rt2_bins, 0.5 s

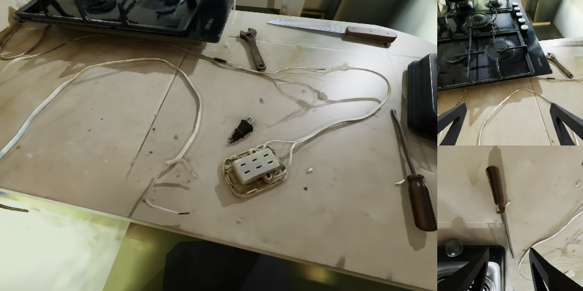R 347 -278 117, 3 3 -100, 43 90 4, 47. L 538 263 266, 76 -32 -57, -38 -92 0, 99. Base. Camera 216 24 304, 51 1 -86, 0 -100 -1

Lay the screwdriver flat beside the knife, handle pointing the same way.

0 99 132 89 124 126 160 132 128 128 128 128 128 128 2 128 128 128
